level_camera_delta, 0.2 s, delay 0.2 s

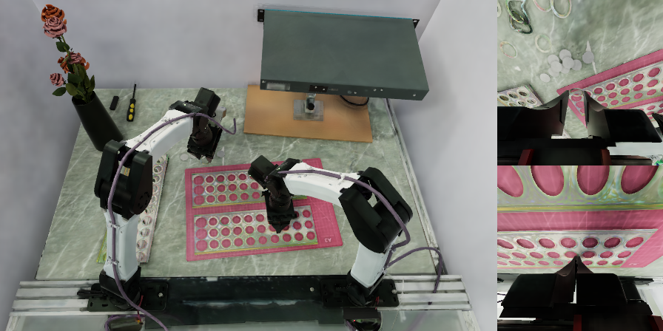R 101 932 357, 0 100 0, 100 -1 10, 0. L -122 888 573, 10 95 30, 95 -1 -31, 30. Camera 949, 1 85 52, 100 -1 0

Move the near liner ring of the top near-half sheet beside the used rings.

R505503495498500499500 L499489564513501497489
